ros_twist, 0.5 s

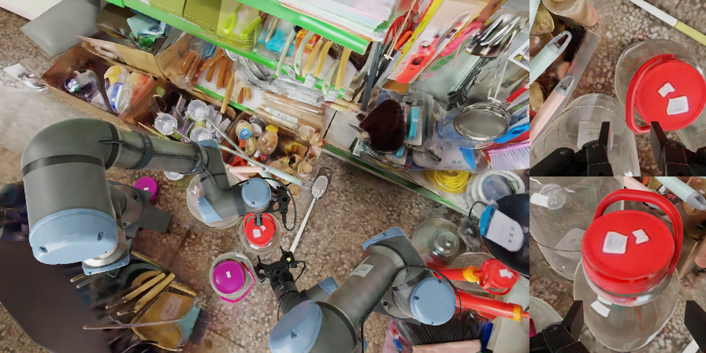R 4 -48 297, 57 46 -68, 63 -78 1, 84. L 135 33 397, 0 0 -100, -94 -33 0, 37. Camera -11 -34 1509, 23 7 -97, 28 -96 0

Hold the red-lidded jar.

right_twist: {linear: {x: 0.001, y: 0.000, z: -0.004}, angular: {x: 0.03, y: -0.03, z: 0.00}}
right_gripper: {position: 0.087}
left_twist: {linear: {x: 0.001, y: 0.000, z: 0.000}, angular: {x: 0.00, y: 0.00, z: 0.00}}
left_gripper: {position: 0.037}
